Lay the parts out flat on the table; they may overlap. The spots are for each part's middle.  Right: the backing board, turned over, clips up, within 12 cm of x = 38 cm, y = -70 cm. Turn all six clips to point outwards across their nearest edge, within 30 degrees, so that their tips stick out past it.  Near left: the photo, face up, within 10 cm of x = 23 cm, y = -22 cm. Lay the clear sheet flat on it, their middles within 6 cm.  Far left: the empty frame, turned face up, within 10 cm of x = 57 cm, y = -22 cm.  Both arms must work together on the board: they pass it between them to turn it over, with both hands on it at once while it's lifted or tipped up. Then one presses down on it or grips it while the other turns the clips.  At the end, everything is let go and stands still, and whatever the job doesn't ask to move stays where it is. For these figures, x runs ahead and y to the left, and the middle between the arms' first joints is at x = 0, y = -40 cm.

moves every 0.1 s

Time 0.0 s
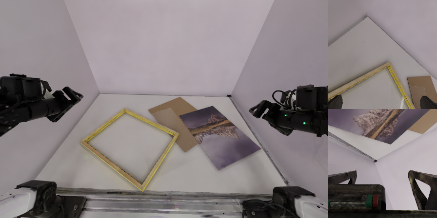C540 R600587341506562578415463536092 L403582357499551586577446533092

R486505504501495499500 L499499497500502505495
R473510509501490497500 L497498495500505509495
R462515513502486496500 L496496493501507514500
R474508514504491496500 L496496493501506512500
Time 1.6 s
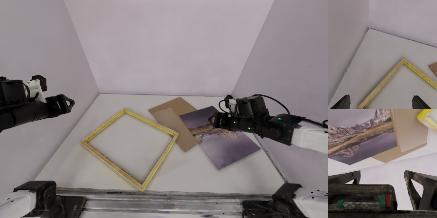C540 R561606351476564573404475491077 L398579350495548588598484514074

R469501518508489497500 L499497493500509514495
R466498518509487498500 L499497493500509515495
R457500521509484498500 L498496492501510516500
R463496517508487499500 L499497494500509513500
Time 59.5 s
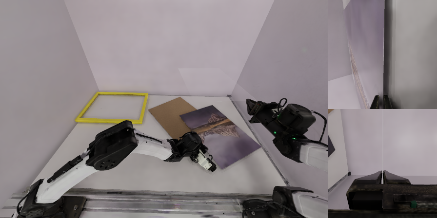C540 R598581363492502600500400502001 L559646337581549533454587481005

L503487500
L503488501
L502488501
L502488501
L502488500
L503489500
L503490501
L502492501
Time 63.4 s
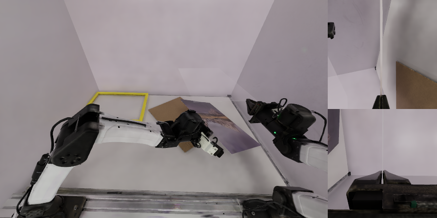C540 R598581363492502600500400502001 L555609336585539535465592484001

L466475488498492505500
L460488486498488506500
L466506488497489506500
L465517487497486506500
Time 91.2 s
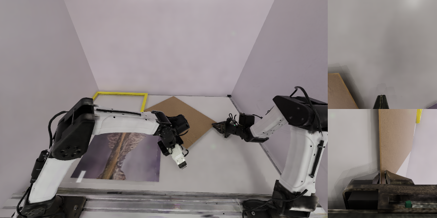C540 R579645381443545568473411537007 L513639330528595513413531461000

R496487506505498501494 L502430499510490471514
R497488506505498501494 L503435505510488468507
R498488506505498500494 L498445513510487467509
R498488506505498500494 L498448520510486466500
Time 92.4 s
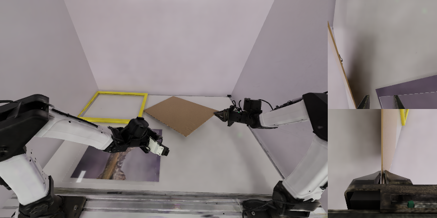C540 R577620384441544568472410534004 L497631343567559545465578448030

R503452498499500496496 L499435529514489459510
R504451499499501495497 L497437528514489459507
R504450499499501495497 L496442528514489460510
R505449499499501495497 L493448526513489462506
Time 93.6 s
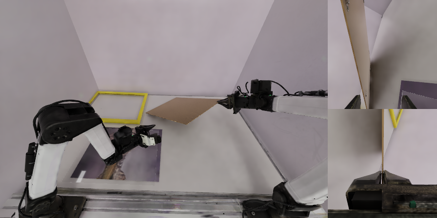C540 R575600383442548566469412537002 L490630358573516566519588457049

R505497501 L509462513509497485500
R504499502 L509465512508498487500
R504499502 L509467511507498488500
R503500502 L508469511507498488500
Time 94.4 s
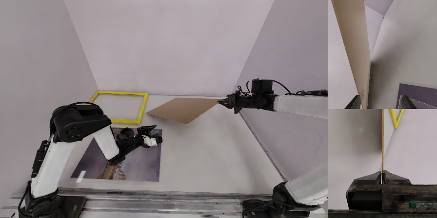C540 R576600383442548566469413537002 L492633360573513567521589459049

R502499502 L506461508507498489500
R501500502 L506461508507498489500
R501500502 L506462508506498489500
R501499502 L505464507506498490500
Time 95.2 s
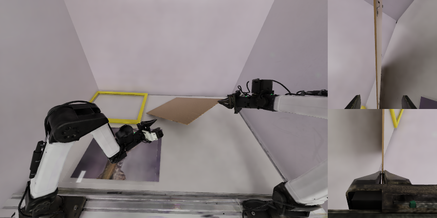C540 R576599383442548566468412536002 L493623362573502569532588464049

R501500502
L501504499
L501504499
L500504499
L500504499
L500504499
L500504499
L500504499
L500503499
L500503499
L504503507500501502500
L509503515
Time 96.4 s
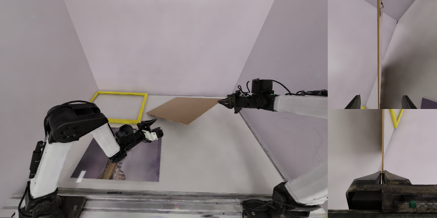C540 R576599383442548566468412536002 L493622363573502569532588464049

L514502521500503501500
L515504524500504502500
L509513517499504503500
L509521513497504505500
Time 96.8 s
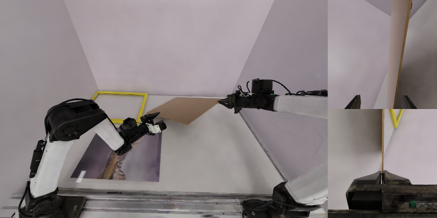C540 R576599383442548566468412536002 L498617370573497568534588467049

L509524510497504505500
L510520511497504505500
L507518510498503504500
L505518509498503504494
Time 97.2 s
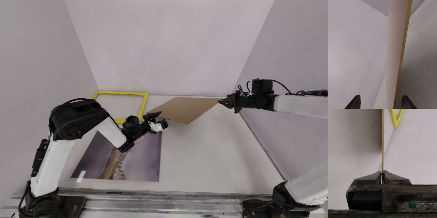C540 R576599383443548566467412535002 L500618372575498566533588465049

L505519508498503504494
L505520509498503504500
L505518509498502504500
L505518509498502504500
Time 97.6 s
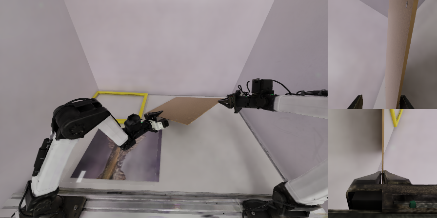C540 R576599384443548566467412535002 L502618375576498565532588465045

L504518506498502504500
L503519504498502504460
L501520503498502504460
L500517502499501503472
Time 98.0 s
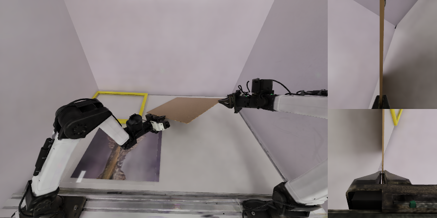C540 R577599384444548567468412537002 L503622375578502563528588461002

R498500498 L498505505
R498500498 L497505505
R498500498 L498504505
R498500498 L497504504
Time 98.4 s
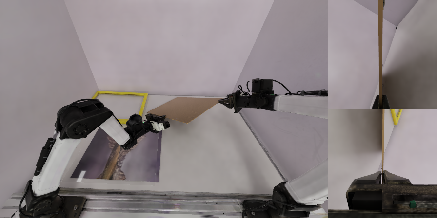C540 R577599384444548567468412537002 L504622376578501563529588463002

R497500498 L497504503
R497500497 L497504502
R497500497 L497504502
R497500497 L497504502
R497500497 L497504501
R497501497 L497504501
R497501497 L497504501
R498501497 L498504501
R498501498 L498504501
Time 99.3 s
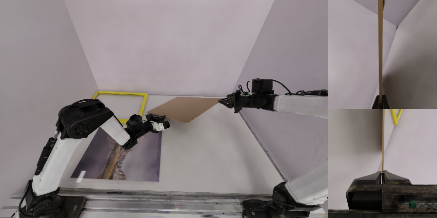C540 R577599384444548567468412536002 L504622376578500563529588463002

R498501498 L498503501
R499501498 L498503501
R499501498 L498503501
R499501498 L498503501
R499501498 L499503500
R499501498 L499503500
R499501498 L499503500
L499503500
L499503500
L499503500
L499503500
R499501499500500500538 L499503500
R499501499500500500538 L499503500
R499500499498501502529
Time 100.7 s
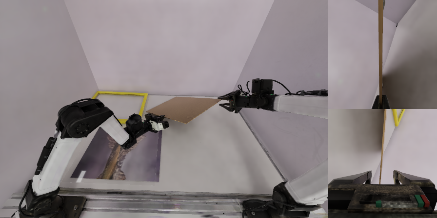C540 R577599384444548567463413532038 L502623377577501564528589464002

R499500499496502505500 L503500496
R499500499496503505500 L506499494
R499500500496503505500 L505499494
R500500500497503504500 L505499495
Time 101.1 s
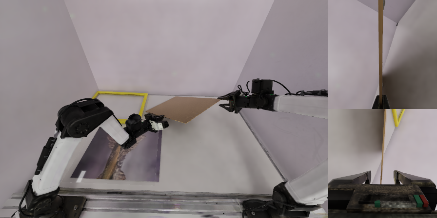C540 R577600384443549567465413534039 L502623378577502564528589465002

R508493489494502500500 L504499496
R515487477492502495500 L503499497
R516485477492501494500 L502500497
R514479470495501491500 L502500498
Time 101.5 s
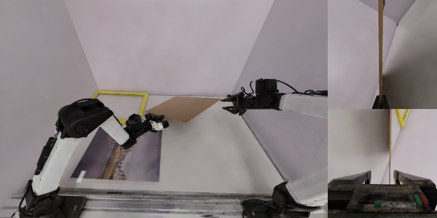C540 R580599378445555563466417543039 L502623378576501565528589464002

R510480466496501488500 L502500498
R509487460494502487500 L502500498
R510490456493503485500 L502490498497501499499
R509495453492503485500 L502481498496501498499
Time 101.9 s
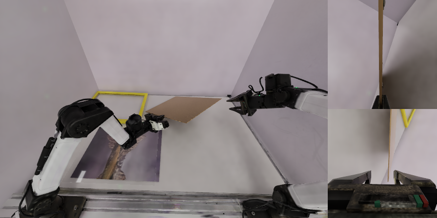C540 R581593369450561562461421546039 L502623377576501565528589464002

R509500453490503484500 L501473498495501497499
R508502451489503484495 L502466498494502496499
R509505449488503484495 L503462498495502496499
R510505450488503484500 L504460498496503496499
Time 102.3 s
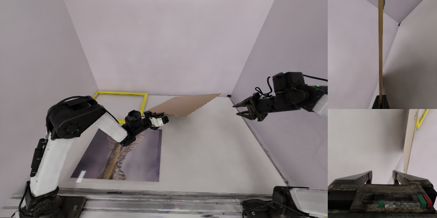C540 R583591353461571558453430554035 L501617378575504566533585458002

R511503449489503484500 L505457497495504495499
R511502448489503483500 L507454496494505493499
R511501450489503484500 L508452496494506492499
R512500450489504483500 L510450496493507489499
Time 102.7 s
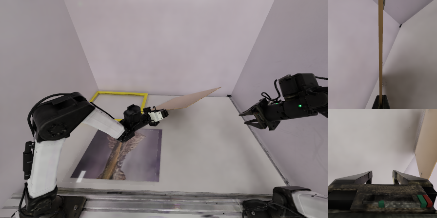C540 R583590339470580552446441560035 L501610378575507566537578450002

R514498450489505483500 L512447496492508488499
R514495452490506484500 L514445496491509487499
R515492452490506484495 L515444495490510486499
R516492451490507484495 L515444493490511485499
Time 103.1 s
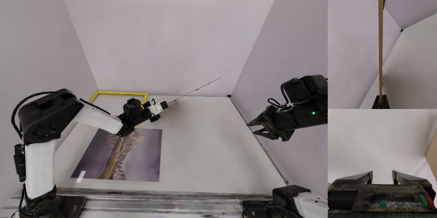C540 R583589324480587545440453565032 L502603379575508566545567441002

R517493452490507484500 L515445492491512485499
R517496465492507487500 L517444490489514483499
R517497480495507489500 L518443489487515482499
R515498492497506492500 L519444488485516481499
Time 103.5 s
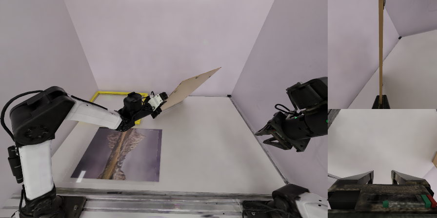C540 R585589314488591539439462569030 L504597379577509563552550431002

R511497498499504493500 L519446487483516480499
R509496500500503495500 L518449487483517480499
R507495501500502495500 L517451487483516481499
R506495501500502496500 L517453487483517481499
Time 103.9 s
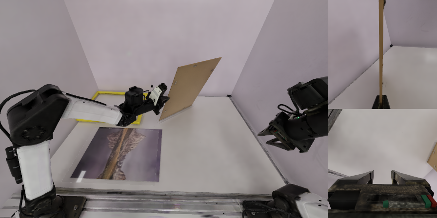C540 R586588314492592539439464571030 L507592379581509559555527421002

R504497501 L517454487483517482499
R502500500 L516456487483516482499
L517457487483516482499
L516459488484515482499
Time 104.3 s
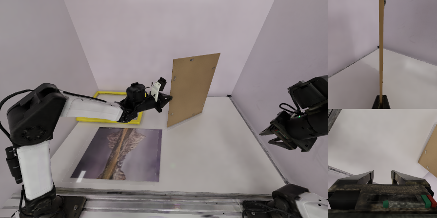C540 R588587314495592539439466572030 L511590377585511551552497415002

L517460490485515482499
L517462492486515482499
L518462494487514482499
L517461494488514482499
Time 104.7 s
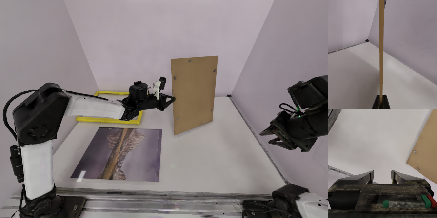C540 R588587314495592539439466572030 L515591375589514543545467417002

L517460494489513482499
L517459494490513482499
L517456494490513481499
L519455491491513481499
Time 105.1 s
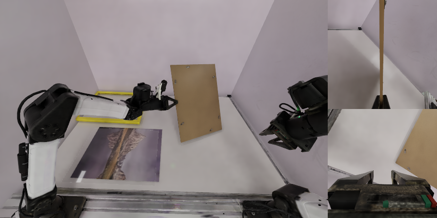C540 R588587314495592539439466572030 L518595375592517536539441429002

L520455488492513480499
L522456484492512480499
L524458480492512480499
L528458474493512480499
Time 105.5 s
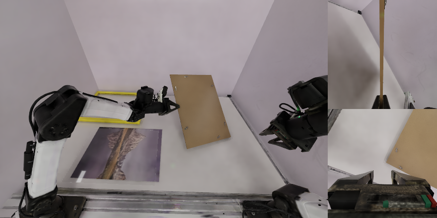C540 R588587314495592539439466572030 L522603372593521529533418453002

L531456470494513478499
L531456469495512478499
L529459471494511477499
L527466472494510478499
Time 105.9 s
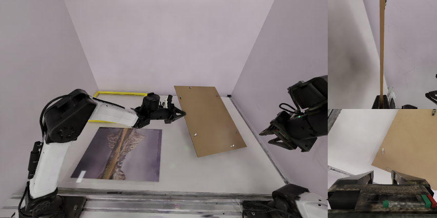C540 R588587314495592539439466572030 L529608364596520521525407475002

L526473472493509478499
L524480472493508480499
L523485472492507481499
L518476479498506482499
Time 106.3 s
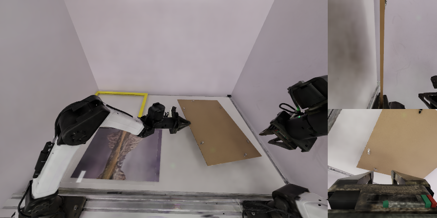C540 R588587314495592539439466572030 L535616356597519516520402496002

L517476482501504482499
L517476485503503483499
L515470489506503483499
L515477488509503486499
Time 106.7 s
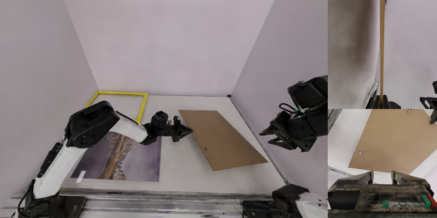C540 R588587314495592539439466572030 L538626350597521514519403514002

L514479489512504487499
L514478490514504488499
L512476492514505489499
L511479492514505491499
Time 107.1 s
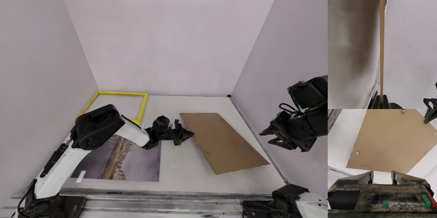C540 R588587314495592539439466572030 L540630348597519515517402514002

L511482491513505492499
L511485491513506493499
L511487491512506494499
L511487491511506495499
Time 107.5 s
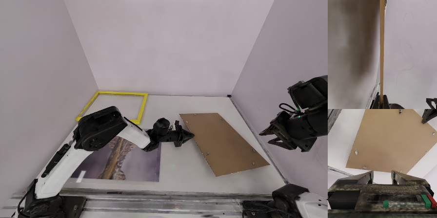C540 R588587314495592539439466572030 L541631348597518516516402513002

L511488491511506495499
L511490490510506496499
L511492490510507497499
L511492491509507497499
